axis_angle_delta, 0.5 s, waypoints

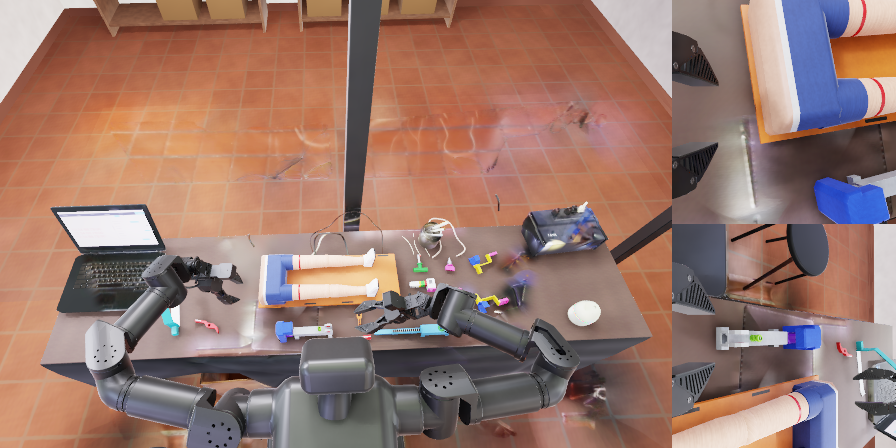R 295 -93 136, 0 76 -65, 100 0 0, 46. L 431 335 103, 9 -36 -93, -98 13 -14, 54. Camera -82 -1 1339, 53 -2 -84, -4 -100 0

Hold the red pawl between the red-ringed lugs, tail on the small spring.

right position: 0.0 0.0 0.0; gripper: 4.7
left position: -7.6 16.2 -5.0; rotation: 0.84 0.51 -0.16 13.1; gripper: 5.5
